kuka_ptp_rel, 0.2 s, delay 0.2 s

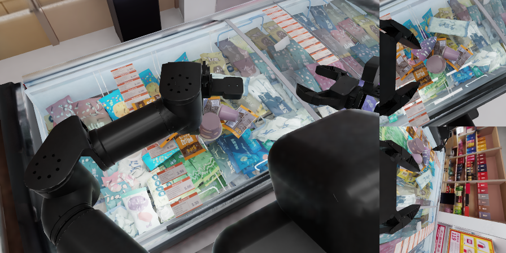R joints 23 -8 -46 -161 -25 63 38, 373 -329 171, 93 26 -26, 27 -96 0, 94. L joints -87 27 -86 -115 -4 59 -82, 427 -8 86, 7 -14 -99, -88 47 -13, 94. Camera 55 204 757, 46 -23 -86, -45 -89 0

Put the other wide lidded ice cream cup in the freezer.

L: PTP_REL {A1 0.46, A2 -1.45, A3 0.52, A4 -0.81, A5 -0.03, A6 4.10, A7 0.48}
L: GRIP(93.9)
